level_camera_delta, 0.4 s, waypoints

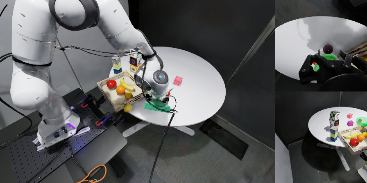R 124 699 515, 7 96 29, -97 0 23, 83. Camera 758, 0 75 67, 100 0 0

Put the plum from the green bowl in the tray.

R507517506500499499499
